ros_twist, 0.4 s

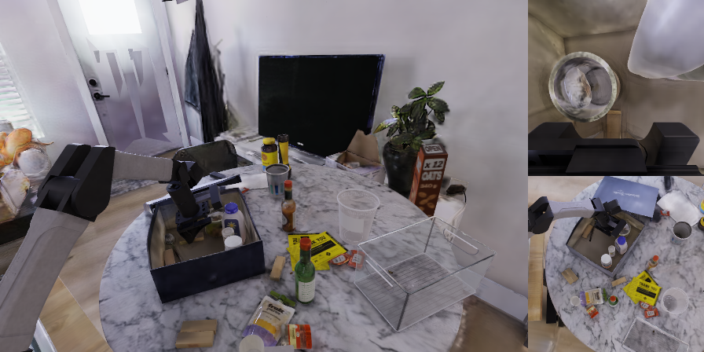R 461 189 26, 23 -4 -97, -59 -80 -11, 44. Camera 131 -427 554, 67 58 -45, 63 -78 -6

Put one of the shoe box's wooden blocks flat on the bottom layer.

twist: {linear: {x: 0.001, y: -0.001, z: 0.000}, angular: {x: 0.00, y: 0.01, z: 0.01}}
gripper: {position: 0.043}
